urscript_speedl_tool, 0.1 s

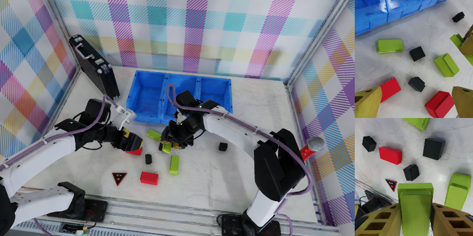R -17 706 371, -55 84 -4, 83 54 -12, 31. L -143 694 386, 65 71 27, 68 -38 -63, 80. Camera 833, 2 82 57, 100 -2 0

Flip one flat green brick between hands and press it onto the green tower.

speedl(in_tool([-0.009, 0.046, 0.035, -0.66, 0.20, -0.01]), a=5) # right
rq_move(191) # right
speedl(in_tool([-0.011, -0.032, 0.032, 0.41, -0.47, -0.27]), a=5) # left
rq_move(40) # left
